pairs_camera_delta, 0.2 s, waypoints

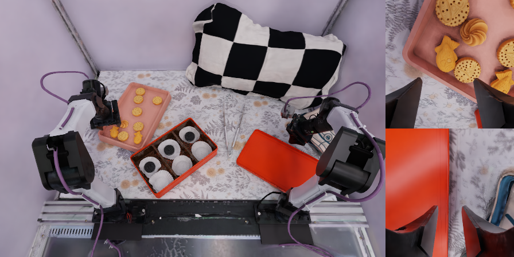R 417 39 877, -40 20 90, 55 -73 40, 34. L -354 -15 893, -11 13 99, 97 -20 14, 65. Camera 857, -2 -51 -86

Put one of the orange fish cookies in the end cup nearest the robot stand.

R: position x=+0 y=+0 z=+0 grip=-1 | L: position x=-2 y=-1 z=+13 rotation rx=-0.9 ry=+2.8 rz=+0.0 grip=+1
